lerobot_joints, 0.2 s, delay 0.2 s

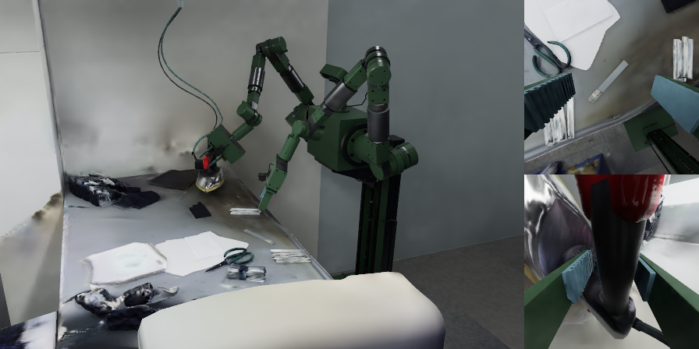R joints 49 106 -46 -95 100 66 31, 503 -211 155, 63 -42 -65, 59 -29 75, 44. L joints -72 73 61 -137 -114 23 -57, 414 232 136, 37 -17 -91, -40 -92 1, 86. Camera 948 1674 793, -32 -88 -34, -94 34 0
{"right_j1.pos": 49.5, "right_j2.pos": 106.0, "right_j3.pos": -46.3, "right_j4.pos": -95.0, "right_j5.pos": 100.4, "right_j6.pos": 65.9, "right_j7.pos": 31.4, "right_grip.pos": 51, "left_j1.pos": -72.4, "left_j2.pos": 73.2, "left_j3.pos": 60.8, "left_j4.pos": -136.6, "left_j5.pos": -113.5, "left_j6.pos": 23.0, "left_j7.pos": -56.8, "left_grip.pos": 100}

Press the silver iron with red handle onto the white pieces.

{"right_j1.pos": 50.5, "right_j2.pos": 111.3, "right_j3.pos": -35.5, "right_j4.pos": -94.6, "right_j5.pos": 97.9, "right_j6.pos": 68.8, "right_j7.pos": 30.9, "right_grip.pos": 0, "left_j1.pos": -72.4, "left_j2.pos": 73.2, "left_j3.pos": 60.8, "left_j4.pos": -136.6, "left_j5.pos": -113.5, "left_j6.pos": 23.0, "left_j7.pos": -56.8, "left_grip.pos": 100}
